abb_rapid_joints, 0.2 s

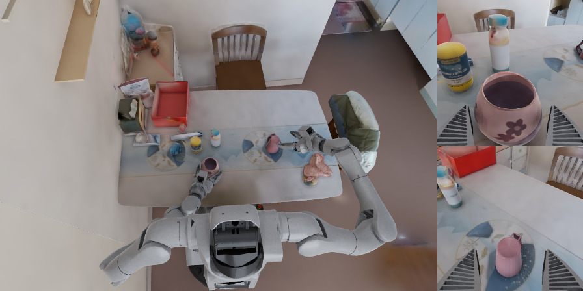R joints -98 -69 27 -113 46 -42 39, 511 -330 168, 55 46 -70, 65 -76 1, 99. L joints 101 49 27 -140 -37 25 34, 400 77 59, 80 -29 -53, -34 -94 0, 118. Camera -122 44 1322, 47 -1 -88, -4 -100 -1
T_ROB_R: MoveAbsJ [-97.7,-69.1,26.8,-112.8,45.6,-42.3,38.7], vmax, fine, tool0;
T_ROB_R: g_MoveTo 99.2;
T_ROB_L: MoveAbsJ [100.9,49.2,27.3,-140.5,-37.2,24.6,34.0], vmax, fine, tool0;
T_ROB_L: g_MoveTo 118.4;

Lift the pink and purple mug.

T_ROB_R: MoveAbsJ [-99.0,-69.0,29.1,-113.6,45.7,-43.7,39.6], vmax, fine, tool0;
T_ROB_R: g_MoveTo 99.6;
T_ROB_L: MoveAbsJ [99.4,48.3,27.8,-139.2,-37.1,25.0,33.7], vmax, fine, tool0;
T_ROB_L: g_MoveTo 120.0;
